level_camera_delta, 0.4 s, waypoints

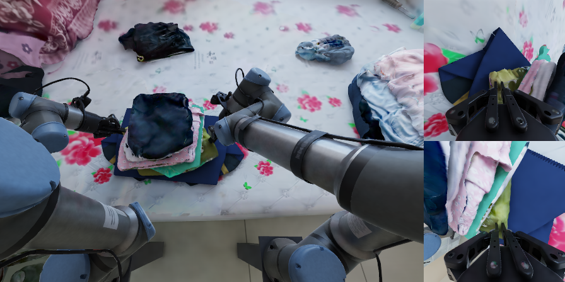R 27 659 357, -44 86 -25, 73 50 47, 9. L -355 667 396, 49 84 26, 75 -55 36, 10. Camera 762, 3 88 47, 100 -4 0

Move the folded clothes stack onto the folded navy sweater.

R500503499499500499521 L500502499499500500520
